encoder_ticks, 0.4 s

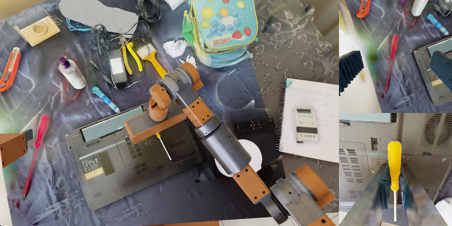R joints 155 -111 -123 -38 23 102 13, 491 28 83, -1 1 -100, 41 -91 -1, 11. L joints -113 -99 97 -131 11 129 1, 464 384 210, 43 -1 -90, -2 -100 0, 88. Camera 336 48 800, 28 -8 -96, -5 -100 7
3815,784,646,1616,2309,3213,2201,11,766,926,3152,556,2171,3515,2057,88

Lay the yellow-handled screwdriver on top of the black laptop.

3825,757,641,1702,2304,3151,2190,7,766,926,3152,556,2171,3515,2056,88
